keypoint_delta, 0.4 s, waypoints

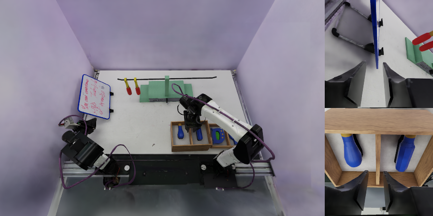R 150 805 343, -1 100 8, 100 0 3, 26. L -439 848 428, -4 13 99, 76 -64 12, 30. Camera 950, -1 86 52, 100 1 0

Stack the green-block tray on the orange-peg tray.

R667476506509501492500499492 L500500500496503499503497500
